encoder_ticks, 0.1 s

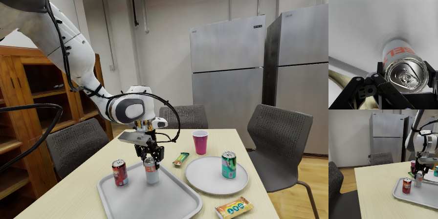R joints 30 33 -35 -124 32 147 -16, 549 -69 82, -1 -1 -100, 24 97 -1, 59. Camera -16 -340 474, 92 30 -23, 29 -95 -10
2387,2420,1650,637,2407,3720,1864,59

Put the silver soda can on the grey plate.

2422,2361,1608,609,2371,3701,1886,30
